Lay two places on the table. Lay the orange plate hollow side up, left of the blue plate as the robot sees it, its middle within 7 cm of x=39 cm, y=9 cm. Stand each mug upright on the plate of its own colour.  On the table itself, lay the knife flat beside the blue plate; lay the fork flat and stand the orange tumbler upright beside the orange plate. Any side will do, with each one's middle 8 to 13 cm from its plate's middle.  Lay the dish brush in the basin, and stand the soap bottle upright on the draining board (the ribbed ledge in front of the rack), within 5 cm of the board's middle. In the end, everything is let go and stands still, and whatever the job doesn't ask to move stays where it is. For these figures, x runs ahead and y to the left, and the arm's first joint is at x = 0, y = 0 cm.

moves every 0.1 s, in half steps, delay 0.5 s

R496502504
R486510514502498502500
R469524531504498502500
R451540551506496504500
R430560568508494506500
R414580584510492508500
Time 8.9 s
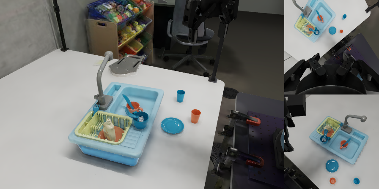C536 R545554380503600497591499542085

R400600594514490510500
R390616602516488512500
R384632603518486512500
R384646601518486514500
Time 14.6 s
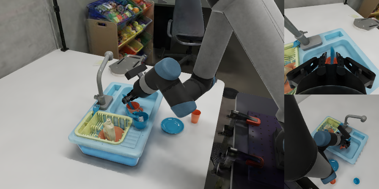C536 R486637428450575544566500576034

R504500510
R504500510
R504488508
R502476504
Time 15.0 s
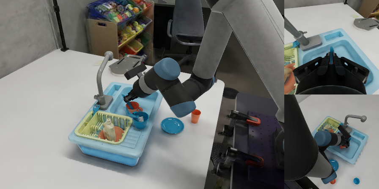C536 R486637428450575544566500576006

R502464502
R500454500
R500450500
R500456498
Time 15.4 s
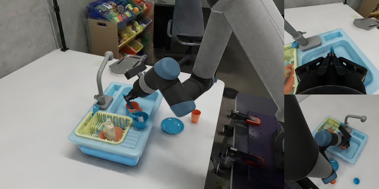C536 R486637429450575544566500575001

R500456498
R500454498
R500450498
R500448498
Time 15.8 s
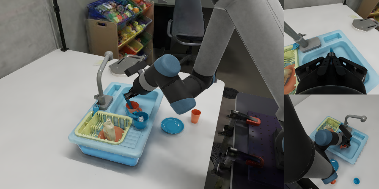C536 R487634430450575544566500575001

R500446498
R500454496
R500456496496492492499
R500458496492484482499
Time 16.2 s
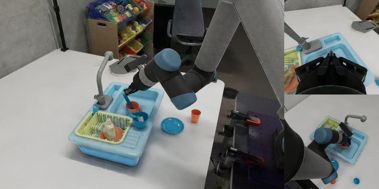C536 R487629430450575544566500575001

R502456494489476472499
R502454496485470466499
R502452496483468464499
R502450494483466464499
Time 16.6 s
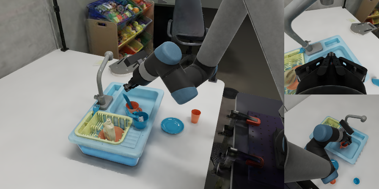C536 R487624430450575544566500575001

R502448494483466462499
R502448494483466462499
R500458496487474472499
R500468496490482482499
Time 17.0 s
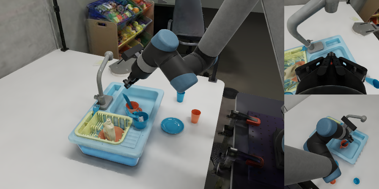C536 R487620430455582536560497580001

R498478496496490490499
R498484498498494496499
R498488498
R498490498
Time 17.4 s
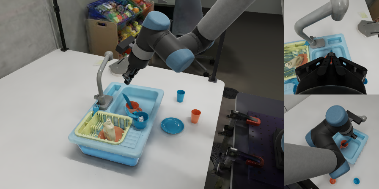C536 R487615429465591524547495588001

R498492498
R498494498
hold
hold
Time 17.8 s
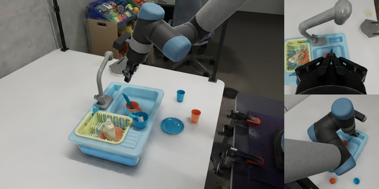C536 R487613429470593519542495591001

hold
hold
hold
hold
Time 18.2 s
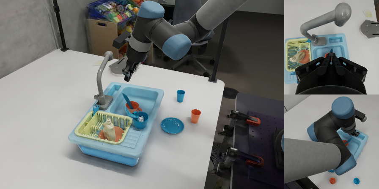C536 R487612429470593519541495591001

R500504498
R500504498
R500504498
R504514494502508504540
R506526492506514510540
R510534488510520516540
R508532488508518516540
R508534486510520518532
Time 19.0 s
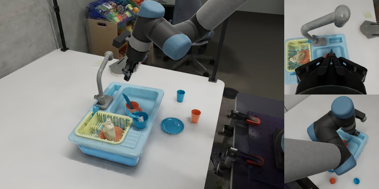C536 R487611429469593520541495591001

R508534484510520518519
R508536484510520518505
R506534484510520518500
R506532484510518516500
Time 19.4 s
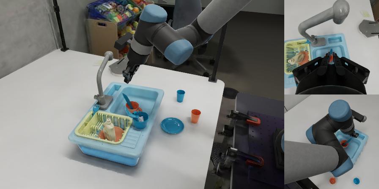C536 R488613429467592523546494589019

R506530484508518516500
R506528486508516514500
R506526486506514514500
R504524486506512512500
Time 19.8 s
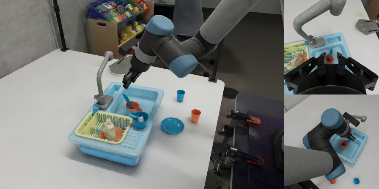C536 R489617428462588530554495584044

R504522488506512510500
R502520488506510508500
R502518490504508508500
R502516490504508506500
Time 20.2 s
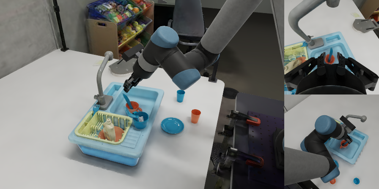C536 R490621427459584536561496579044

R502516490504506506500
R502514490504506506500
R500514492504506506500
R500512492502506506500
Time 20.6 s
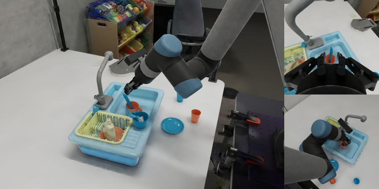C536 R491623426457581540565497576044

R500512492502504504500
R500510492502504504500
R500510492
R500510492502504504500
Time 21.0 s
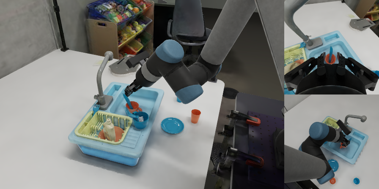C536 R491625425456579543568498573044

R500510492
R500510492502504504500
R500510492502504504500
R500510492502504504500
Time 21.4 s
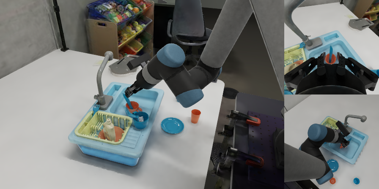C536 R492626425455577545570499572044

R500510492502504504500
R500510492
R498508494
R498506494
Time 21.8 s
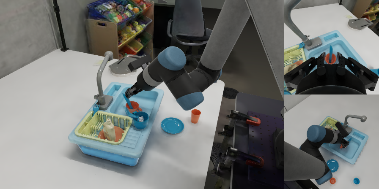C536 R492627425455576546571499570044

R498504494
R498504494
R498504494
R498504496
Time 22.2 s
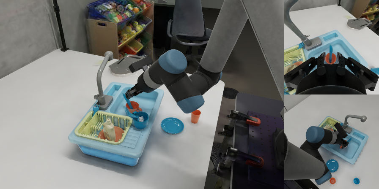C536 R492627424454575548572500569044

R498502496
hold
hold
hold
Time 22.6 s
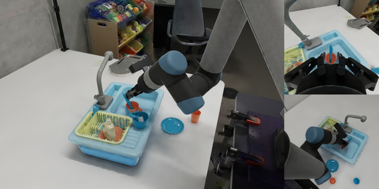C536 R492628424454575548573500569044

hold
hold
R494508508502504500490
R490516514502506500490
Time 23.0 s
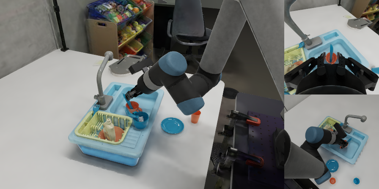C536 R492628423454575548572500569044

R484524520502508500490
R484524520500506500490
R482526522
R480530522
R479532524
R479536524
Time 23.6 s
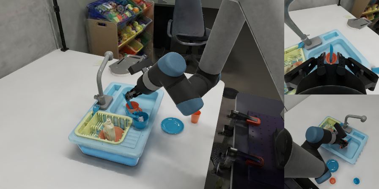C536 R492629424455575549573500568041

R477536525
R484528522
R488522518
R490516516
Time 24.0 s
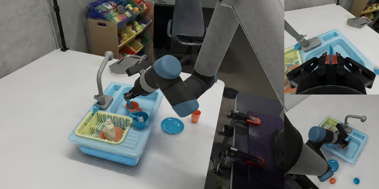C536 R490632426456575550575500567034

R494510514
R496508512
R498504510502500502466
R500504508502500502466
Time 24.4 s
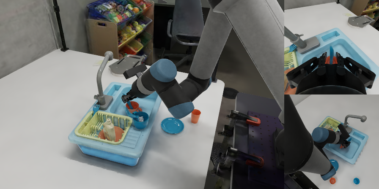C536 R487637428456575550575500567034

R500502508502500502466
R500500508
R502500508500502500477
R502500508500502500484
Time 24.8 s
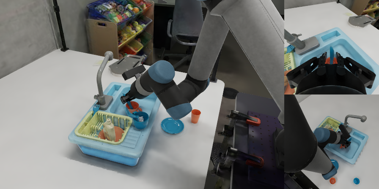C536 R486638429456575549574500567034

R502500508500502500484
R502500506500502500484
R502488506
R504476504
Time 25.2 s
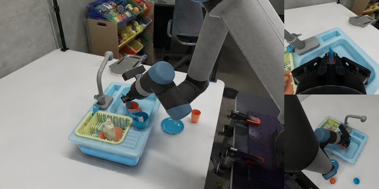C536 R486639429455574550574500567016

R504464504
R502454502
R502450502
R502456502
R502456502
R502454502
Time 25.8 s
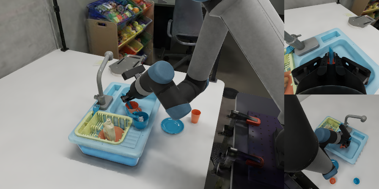C536 R485638430456574550575500567016

R502450502
R504448500
R504446500
R504456500
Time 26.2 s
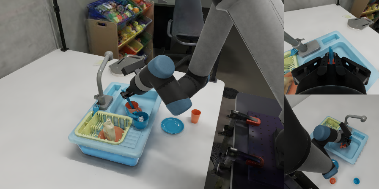C536 R485633430456574550575500566016

R504458500496492492490
R504460500492484484490
R504460500487476478490
R502458500485470472490
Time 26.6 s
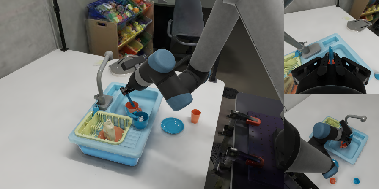C536 R485628430456574550575500566016

R502456500483468470490
R502454498483468470490
R502464500489474478490
R502472500492482486490
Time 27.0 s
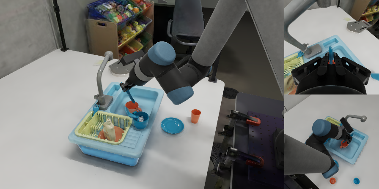C536 R486623430457576548573499568016

R502480500496490492490
R502486502498496496490
R502490502
R500490502
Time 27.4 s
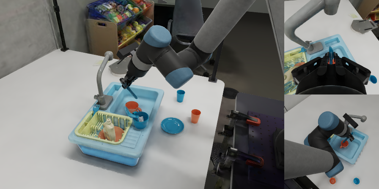C536 R486619430461585537563495577016

R500492502
R500494502
hold
hold
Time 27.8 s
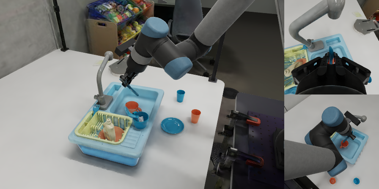C536 R486617430464588532558494581016

hold
hold
hold
R518508506500498498490
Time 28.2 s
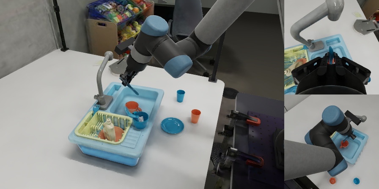C536 R486616430464588532558494581016

R561524523498496494490
R627544541496492488490
R693562552494488484490
R745576550492484482490
R703562535494488486490
R716560517492486488490
R708554497492486490490
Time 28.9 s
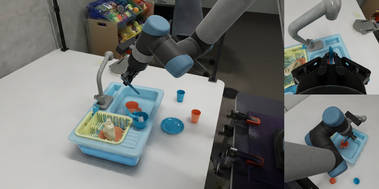C536 R489617431465588532558494581016

R696548484492486492490
R661538478492488494490
R609526478494492496490
R562516483496496498490
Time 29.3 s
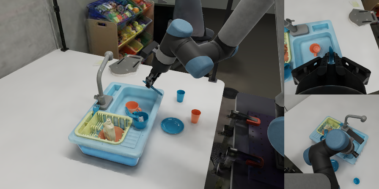C536 R513625438469591528553492584016

R532508489
R514504492
R506502496
R502502496
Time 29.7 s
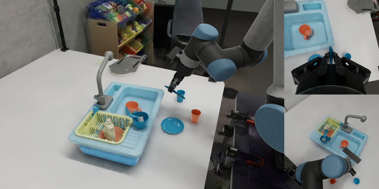C536 R536631437471593524548492587016

hold
hold
hold
hold
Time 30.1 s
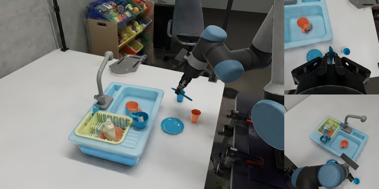C536 R542632436472593523547493588016

hold
R500512500498494496490
R500524500494488490490
R502536500492482484490
R502538498490482484490
R500544496488480482490
R498546494488478480490
R496550494489478478490
R494544494488478480490
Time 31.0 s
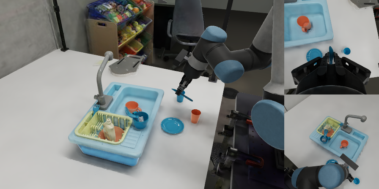C536 R543633436473594521546493589016

R494546492488478480490
R494546492488478480490
R496548492488476480490
R496544492490478482490
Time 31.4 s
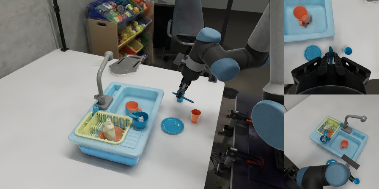C536 R543638436478596516539494592016

R496546492488478480490
R496548492488476480490
R496550492489476478490
R494546492488478480490
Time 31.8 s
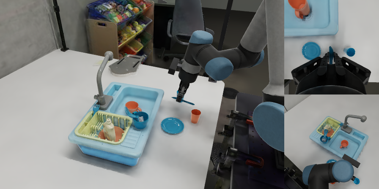C536 R544643436485598510531495595016

R494546494492484486490
R494546494494488490490
R492546494496492494490
R492540494498494498490
